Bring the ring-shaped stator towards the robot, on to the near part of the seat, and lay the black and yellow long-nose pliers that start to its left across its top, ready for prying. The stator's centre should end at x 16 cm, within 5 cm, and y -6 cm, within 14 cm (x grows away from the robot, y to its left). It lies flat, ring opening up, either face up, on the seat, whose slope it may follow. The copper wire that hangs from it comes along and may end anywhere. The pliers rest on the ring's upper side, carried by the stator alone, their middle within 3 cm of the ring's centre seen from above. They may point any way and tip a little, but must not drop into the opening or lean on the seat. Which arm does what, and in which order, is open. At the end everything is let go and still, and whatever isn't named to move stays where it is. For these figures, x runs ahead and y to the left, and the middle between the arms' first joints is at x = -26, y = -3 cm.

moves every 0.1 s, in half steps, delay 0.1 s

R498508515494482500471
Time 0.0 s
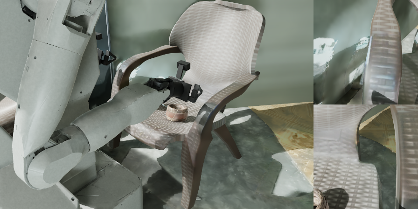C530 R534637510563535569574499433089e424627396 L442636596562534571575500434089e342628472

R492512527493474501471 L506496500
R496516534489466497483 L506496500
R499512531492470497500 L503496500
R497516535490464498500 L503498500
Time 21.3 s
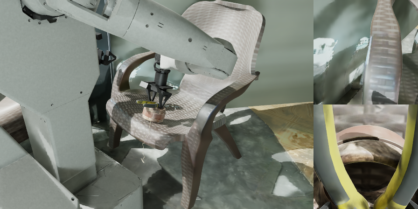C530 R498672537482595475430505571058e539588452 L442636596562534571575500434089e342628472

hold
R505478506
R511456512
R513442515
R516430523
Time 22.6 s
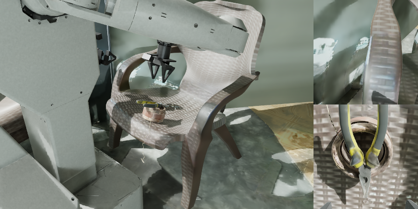C530 R501644544481595476429504571058e547573456 L442636596562534571575500434089e342628472

R502502496e504490499
hold
hold
R503496503
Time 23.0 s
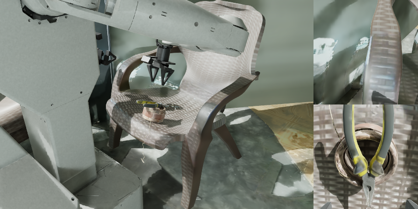C530 R500646541481595474429505570058e547573455 L442636596562534571575500434089e342628472

hold
hold
hold
hold
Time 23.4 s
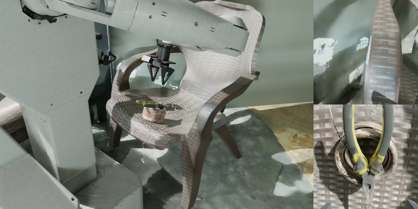C530 R501645542481595474429505570058e547573455 L442636596562534571575500434089e342628472

hold
hold
hold
hold
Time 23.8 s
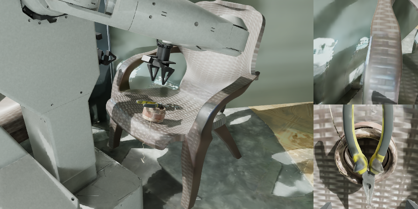C530 R501645542481595474429505570058e547573455 L442636596562534571575500434089e342628472

hold
hold
hold
hold
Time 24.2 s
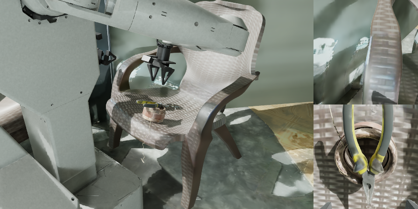C530 R501645542481595474429505570058e547573455 L442636596562534571575500434089e342628472

hold
hold
hold
hold
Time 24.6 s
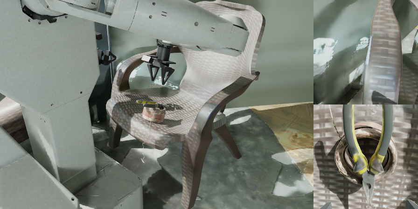C530 R501645542481595474429505570058e547573455 L442636596562534571575500434089e342628472

done
